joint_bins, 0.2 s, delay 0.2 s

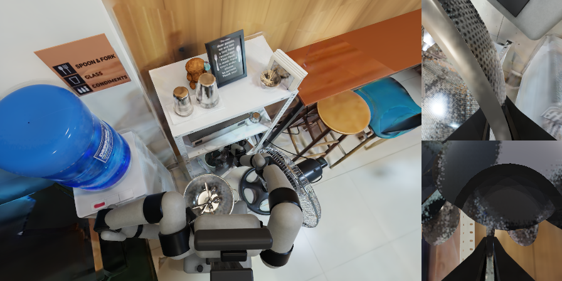R joints -50 0 -126 -41 -49 35 -21, 538 -103 -529, 81 -4 -59, 6 100 2, 6. L joints -20 69 -110 -115 -77 42 -16, 95 155 -544, 35 -21 -91, -53 76 -38, 12. Camera 36 56 680, 36 -2 -93, -3 -100 1

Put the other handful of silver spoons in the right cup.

128 129 128 128 129 129 127 157 128 128 128 128 128 128 128 0
